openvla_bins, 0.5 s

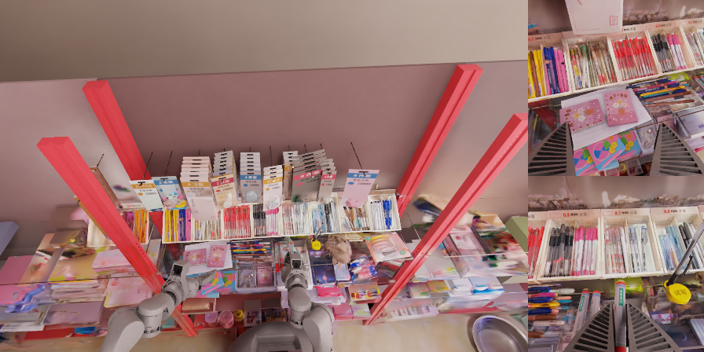R 120 340 1209, 2 -25 97, 100 -1 -2, 16. L -254 366 1102, 18 -6 98, 98 15 -17, 118. Camera 1421, -2 -69 -72

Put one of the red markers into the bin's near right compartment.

108 151 103 137 100 100 1 128 128 128 128 128 128 252
